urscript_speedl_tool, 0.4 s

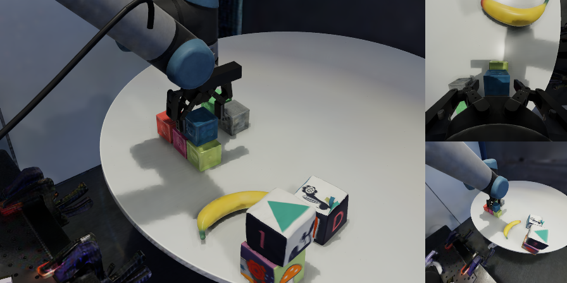R -26 627 867, 1 100 0, -82 1 -57, 85. Camera 719, 0 62 79, 100 0 0

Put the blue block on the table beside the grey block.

speedl(in_tool([0.000, -0.001, 0.000, 0.00, -0.01, 0.00]), a=5)
rq_move(193)
